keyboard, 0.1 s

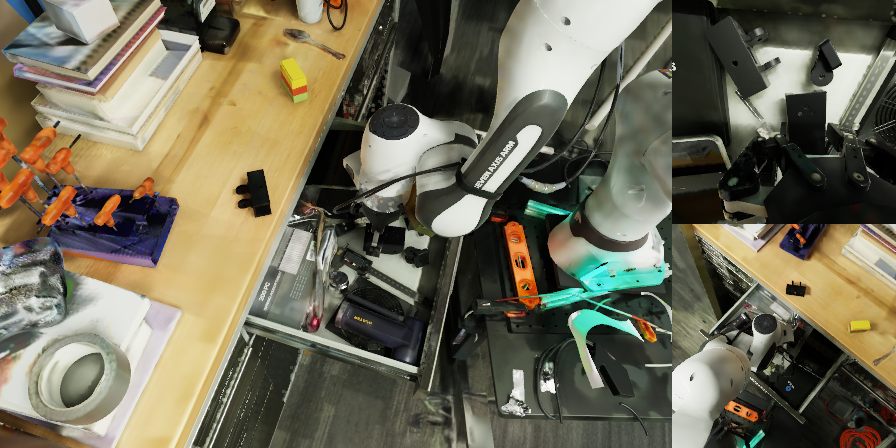R 82 815 449, 1 100 0, -24 0 -97, 56. Camera 1037, 0 86 51, 100 0 0

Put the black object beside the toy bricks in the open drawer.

-
